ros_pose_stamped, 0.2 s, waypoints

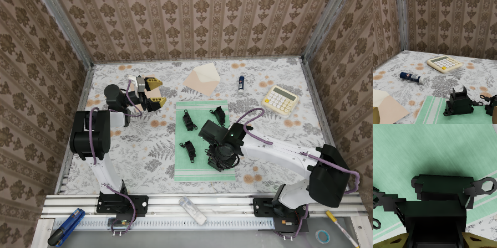R 160 -69 103, 11 12 -99, -53 -83 -17, 31. L 400 154 205, 26 -97 5, -97 -25 3, 77. Camera -146 -2 943, 47 6 -88, 3 -100 -5
right_pose: {position: {x: 0.1596, y: -0.0694, z: 0.1034}, orientation: {x: -0.956, y: 0.281, z: -0.036, w: 0.076}}
right_gripper: {position: 0.0310}
left_pose: {position: {x: 0.4000, y: 0.1536, z: 0.2052}, orientation: {x: 0.552, y: -0.412, z: 0.568, w: 0.451}}
left_gripper: {position: 0.0770}

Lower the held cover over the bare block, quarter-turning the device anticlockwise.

right_pose: {position: {x: 0.1587, y: -0.0707, z: 0.0842}, orientation: {x: -0.959, y: 0.281, z: -0.025, w: 0.040}}
right_gripper: {position: 0.0000}
left_pose: {position: {x: 0.4001, y: 0.1541, z: 0.2051}, orientation: {x: 0.550, y: -0.412, z: 0.567, w: 0.454}}
left_gripper: {position: 0.0776}
